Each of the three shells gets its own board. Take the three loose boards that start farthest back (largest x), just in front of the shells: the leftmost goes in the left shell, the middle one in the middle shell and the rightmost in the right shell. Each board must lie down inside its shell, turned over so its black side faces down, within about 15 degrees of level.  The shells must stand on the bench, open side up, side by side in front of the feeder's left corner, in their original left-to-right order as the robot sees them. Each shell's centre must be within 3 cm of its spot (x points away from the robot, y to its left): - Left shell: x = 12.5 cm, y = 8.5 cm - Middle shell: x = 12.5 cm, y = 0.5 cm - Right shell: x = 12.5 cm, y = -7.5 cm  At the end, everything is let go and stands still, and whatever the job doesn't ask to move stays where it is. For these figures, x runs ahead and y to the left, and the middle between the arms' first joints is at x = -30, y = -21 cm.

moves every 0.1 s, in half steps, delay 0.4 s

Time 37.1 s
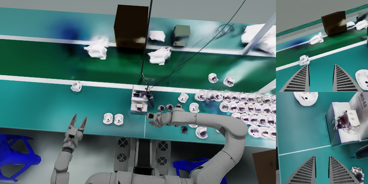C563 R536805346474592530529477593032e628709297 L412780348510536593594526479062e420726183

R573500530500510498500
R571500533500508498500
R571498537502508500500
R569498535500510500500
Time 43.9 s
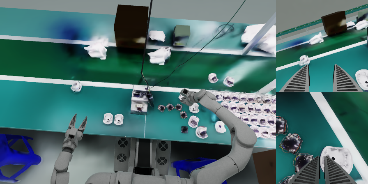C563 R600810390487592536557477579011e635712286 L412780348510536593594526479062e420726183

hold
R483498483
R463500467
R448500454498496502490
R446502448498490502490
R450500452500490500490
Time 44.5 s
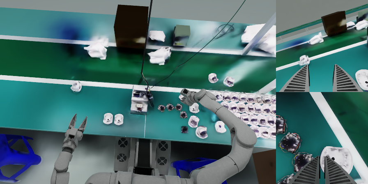C563 R601810389488592537557476579011e635712286 L412780348510536593594526479062e420726183

R450500450500486500490
R446502446498482502490
R450502452498482500490
R448500454500482500490
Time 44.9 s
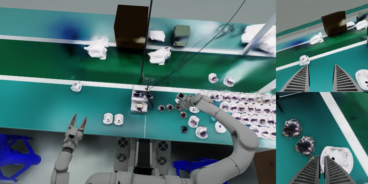C563 R591810381486592536553476581011e637712283 L412780348510536593594526479062e420726183

R446500450500480500490e507512483
R452502452500482500490e505512486
R451510442498482500490
R449508442498480500490
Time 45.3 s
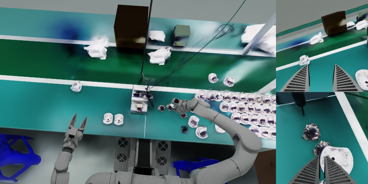C563 R581810371482592534544477587011e639712281 L412780348510536593594526479062e420726183

R452504450498482500490
R450500452498482500490
R446500450500480500490
R448502450500480500490
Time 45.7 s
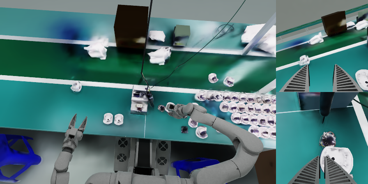C563 R571810362478592532532476592011e640713278 L412780348510536593594526479062e420726183

R446502452500480500490
R442502452500478500490
R444502452498480500490
R442502454498480500490e489514517
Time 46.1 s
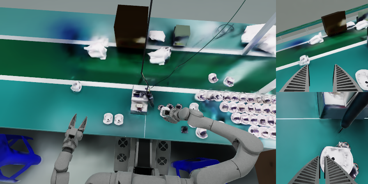C563 R561810352474592528519476595011e640713278 L412780348510536593594526479062e420726183

R438502457498480500490e484516523
R440508452498482500490
R437506459498490500490
R431502467
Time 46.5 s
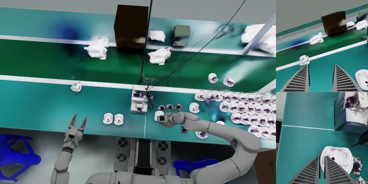C563 R551809344470592525506476597011e638713281 L412780348510536593594526479062e420726183

R433506463
R430508471
R424508480
R429508485
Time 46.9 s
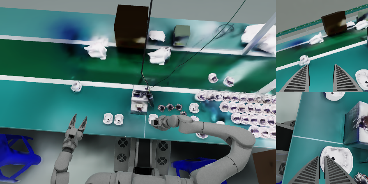C563 R539809338468592522498476597011e634716287 L412780348510536593594526479062e420726183

R429508489
R425506496
R430506497
R430506501e435496541
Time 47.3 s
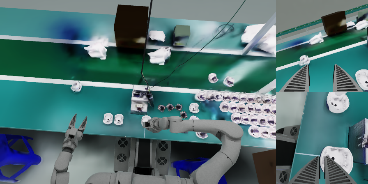C563 R525809335468592522498476597011e624721297 L412780348510536593594526479062e420726183

R426506508e433486541
R427498520
R435520513
R439540511
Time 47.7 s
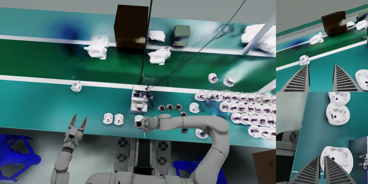C563 R512810335468592521497477597011e611726305 L412780348510536593594526479062e420726183

R450542508e457496515
R472528500e479484512
R486512505
R496510500
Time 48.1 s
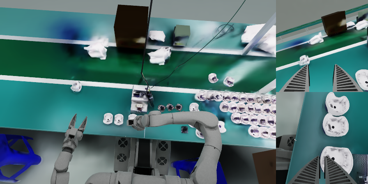C563 R500812339468592521497476597011e600725311 L412780348510536593594526479062e420726183

R498508496
R498506496e500484504
R498506496e500484504
R500502498500500500517
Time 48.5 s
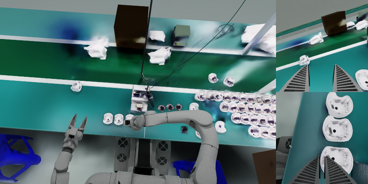C563 R495817340468592521497477597011e595724313 L412780348510536593594526479062e420726183

R500502496500500500517
R500502496498500500515
hold
hold
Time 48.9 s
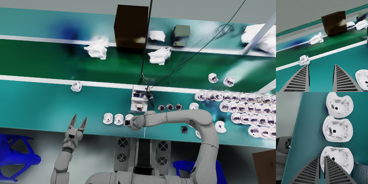C563 R495818340468592521497476597011e595723313 L412780348510536593594526479062e420726183

hold
hold
R506484498
R511468493
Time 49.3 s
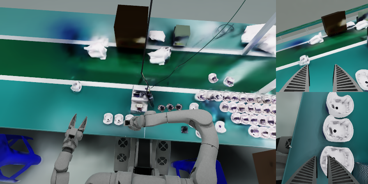C563 R495818340468592521497477597026e595723313 L412780348510536593594526479062e420726183

R521440492
R529422490
R522448498e520454502
R512482505e510472503
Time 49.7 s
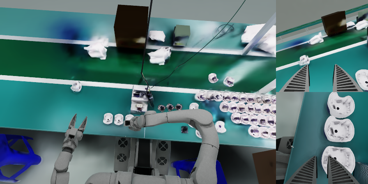C563 R495816339467592520497478597026e596721313 L412780348510536593594526479062e420726183

R502494506
R500496502
hold
hold
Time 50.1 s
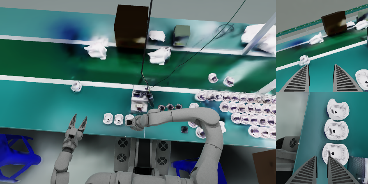C563 R499806337468592520497478597026e600715314 L412780348510536593594526479062e420726183

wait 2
R512500503500502500500 L518502501496504494500
R525502506500506502500 L536502499489508487500
R541502509498510502500 L558504500484512479500
R551504508496514502500e547484482 L572508498480516475500
R557506510494514502500e549480480 L576508498480518475500
R554498518498514502500 L578506498480518475500
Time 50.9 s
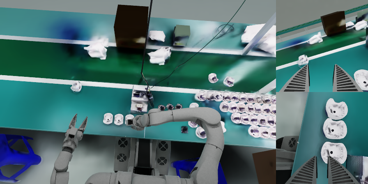C563 R501805338468592521498477597026e602714313 L414780348513538592595523478062e419725183

R556500518498514502522 L576506498478516474500
R555504512496514502522 L574506498478516474500
R557504512496514502513 L574506500480516475500
R555502514498514502500 L574504500480516475500
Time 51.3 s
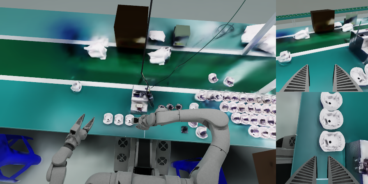C563 R510806339468592521507480598026e610712310 L428781347529546584594503466062e413723188

R556502518498514502500 L572502500480516475500
R556502518498514502500 L570502501480516475500
R556504520498514502500 L572504500480518473500
R556504520496514502500 L572502500480518473500
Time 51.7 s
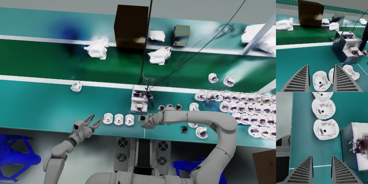C563 R520807341468592522516482597047e619712304 L444783346547550573588479458062e405723197

R554504524496514502500 L572502500480516475500
R554502530498514502500 L572500500480516475500
R553504532498514502500 L568500501480516475500
R553504534498514502500 L568500503482516475500
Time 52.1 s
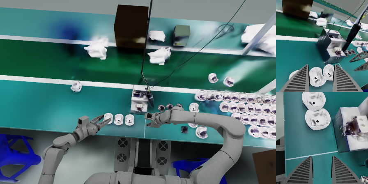C563 R531807344469592523526485595047e626712298 L460784345564549559577457453062e398724210

R551504536498514502500 L570498503482516475500
R549504538498516502500 L569496505482514473500
R545506543498516500500 L567494507482514473500
R543506543496514500500 L565492509482516475500
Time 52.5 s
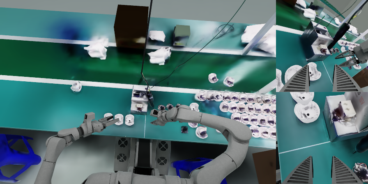C563 R540808348469592523535488593047e631712292 L476784343579544544561437453062e393724225

R537506541496512502500 L565490513484516477500
R536504547498514502500 L564488517486514477500
R534506550496514502500 L562484519486514475500e518536583
R528508548496514502500 L562478523488512475500e526564572
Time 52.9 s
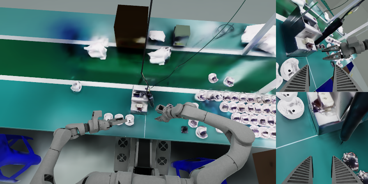C563 R549808356470592525544491589047e633712290 L491786340590532529542419459062e391723241

R520506547498512502500e487518513 L564472525490512475500
R513506537496510502500e487518513 L554478520490510479500
R518514525496508500500 L543480517493508483500
R513508515 L527488510497506488500
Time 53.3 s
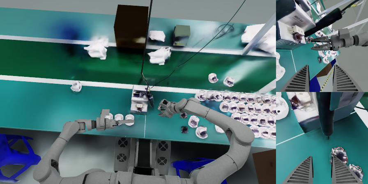C563 R556809365471592525553494585047e633712290 L505787338597519514523408469062e393726259

R507504515498504500500 L521492506497504490500
R505504518 L522496502493504492500
R505504518500504500500 L522498500493504492500
R505502516 L518498503495504492500
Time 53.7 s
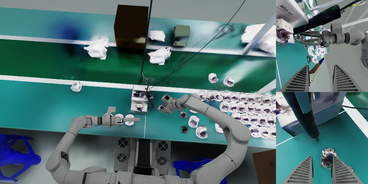C563 R558810371471592526559496581047e631714292 L515784340600507507508403475062e399737269

R503502512500502500500 L516498503498504494500
R501502510 L514498503498504496500e508500519
R501502510498502500500 L512498501498502496500e505496518
R501502510 L508494505498500496500
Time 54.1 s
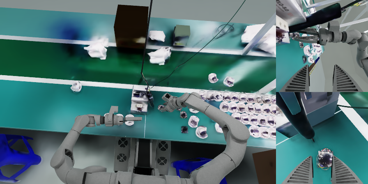C563 R560810374471592526561497579047e630714294 L519784340600501504502402479062e401740273

R501502508 L508494503498502494500
R502502504500502500500 L508496501498502494500
R502502502 L504498502
hold
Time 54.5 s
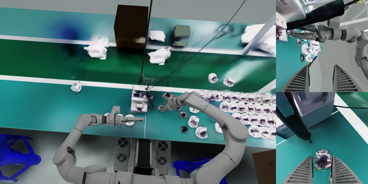C563 R560810377471592526562497579047e629714295 L522784340600499502499402481062e403741276

hold
hold
hold
R496518502
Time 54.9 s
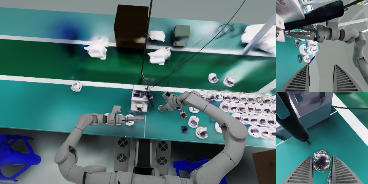C563 R560810378472592526562497578047e628715295 L523783341600496501496402482062e404742278

R492536507498502500500
R489544511
R487546509
R490538507
R494528506
R500516506
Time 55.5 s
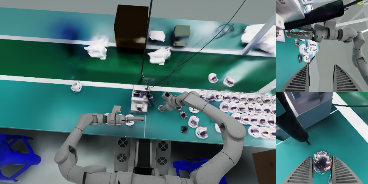C563 R559814378471592526563498577047e627717296 L523783340600496501496402482062e404742278

R502510504
R502506504
R502506504
R504504504
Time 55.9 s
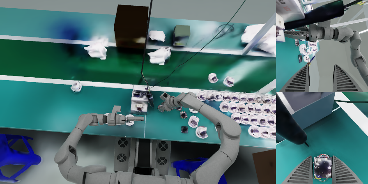C563 R557820379471592525563499577047e624720297 L523783340600496501496402482062e404742278

R504504504
R502502502500500498480
R502502502500500498480
R502502500500500500490
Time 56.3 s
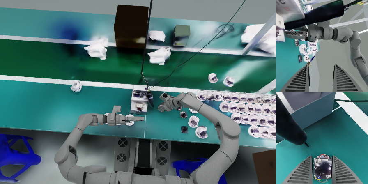C563 R557820379471592525563499577047e624720298 L523783340600496501496402482062e404742278

R504500500500500500493
R502500500500500500493
R500500498500500500493
hold
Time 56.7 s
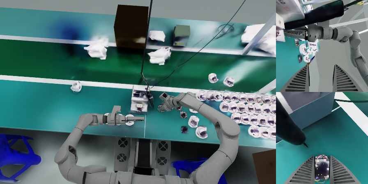C563 R557821380472592526563498578035e624720298 L523783340600496501496402482062e404742278

hold
R500488500
R500476500
R500450502
R496430502
R496450502e502490502
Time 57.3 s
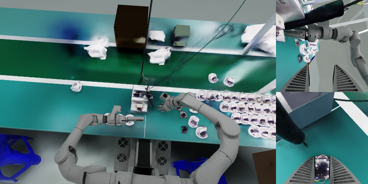C563 R557821380472592526563498578035e624720298 L523783340600496501496402482062e404742278

R496478500e498504500
R500504494
R500502496
hold
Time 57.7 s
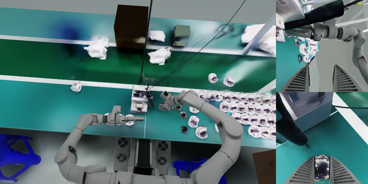C563 R557812380472592526563497577035e625717298 L523783340600496501496402482062e404742278

hold
hold
hold
hold
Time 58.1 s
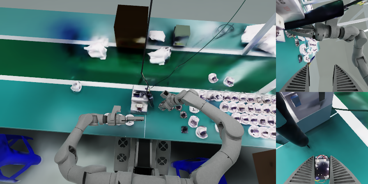C563 R557811380472592526563498577035e625717297 L523783340600496501496402482062e404742278

R501498488497504508490
R502494478493506517490
R501490464488510527490
R501488456487514533490
R504488454487516535490
R504488454487514535490
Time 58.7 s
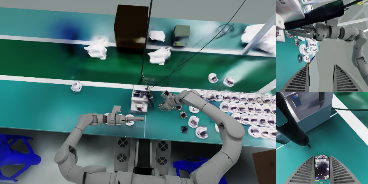C563 R558811378469592525564501577035e627717296 L523783340600496501496402482062e404742278

R502484454487514535490
R501482456487516535490
R501482456487516535490
R499482456487516535490
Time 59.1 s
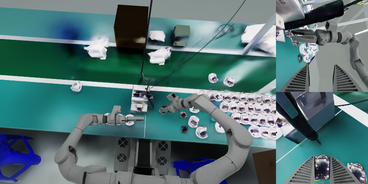C563 R559809369452585520568522570035e634719286 L523783340600496501496402482062e404742278

R495480458487516535490
R493480458487514535490
R485476463487514535490
R484474469487516535490
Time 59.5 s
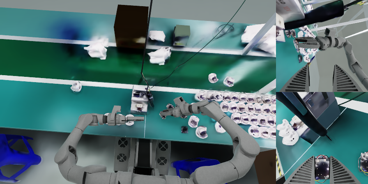C563 R559805360434573518566545560035e640721275 L523783340600496501496402482062e404742278

R476472480487516533490
R471472486487516533490
R467470493487514535490e497526482
R467472494485514535490e495528484
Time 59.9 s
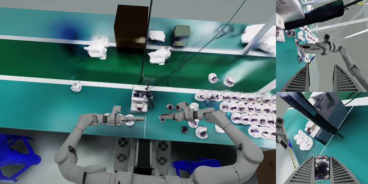C563 R556800352419556518557565550035e642723266 L523783340600496501496402482062e404742278

R465478489483514535490
R463474491485514533490
R463472495487514533490
R461470493487514535490
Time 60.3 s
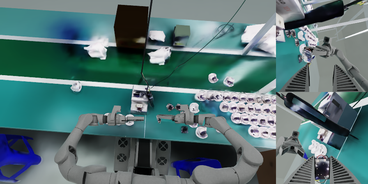C563 R551793350410537522543582538035e643726261 L523783340600496501496402482062e404742278

R461470493485514535490
R461470493485514535490
R465476493488512529490
R471482494490510523490
